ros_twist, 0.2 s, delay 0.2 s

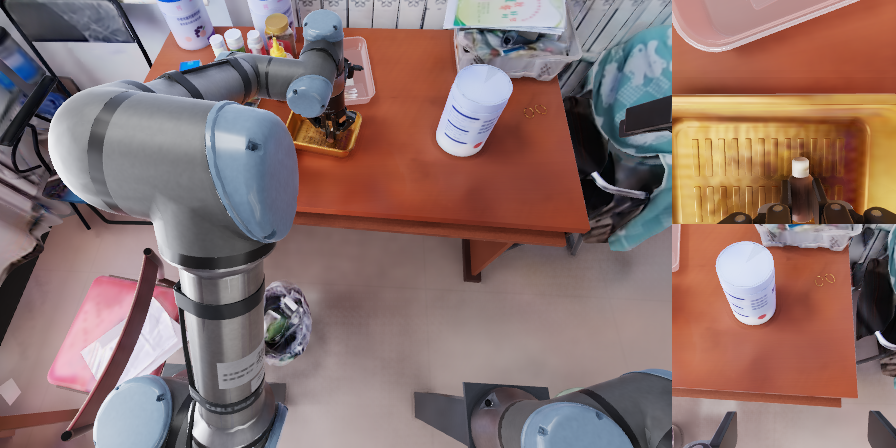R 374 -367 416, 48 -1 -88, 1 -100 2, 87. L 668 76 27, 0 0 -100, -17 -99 0, 17. Camera 69 1 770, 41 6 -91, 6 -100 -4

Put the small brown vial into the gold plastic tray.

right_twist: {linear: {x: 0.000, y: 0.000, z: 0.000}, angular: {x: 0.00, y: 0.00, z: 0.00}}
right_gripper: {position: 0.087}
left_twist: {linear: {x: 0.000, y: 0.000, z: 0.000}, angular: {x: 0.00, y: 0.00, z: 0.00}}
left_gripper: {position: 0.000}
